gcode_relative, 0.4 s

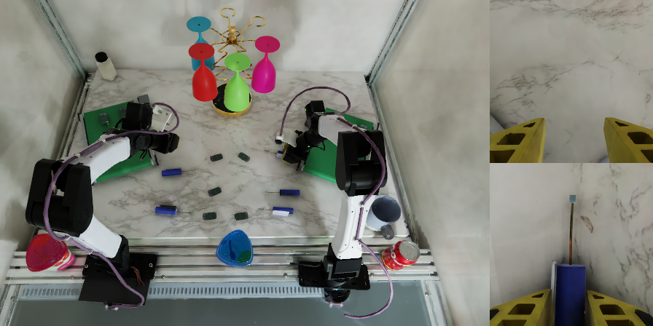R 396 -174 14, 6 49 -87, 99 -14 -2, 22. L 386 217 91, 56 -28 -78, -35 -93 9, 41. Camera -175 -30 946, 49 0 -87, 4 -100 3

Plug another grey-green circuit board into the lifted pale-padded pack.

T1 G91 G1 X0.8 Y0.3 Z30.1 A0.0 B-0.2 C0.0 S0.0
T2 G91 G1 X-6.0 Y-40.8 Z-11.8 A-1.1 B-4.2 C-15.3 S41.6
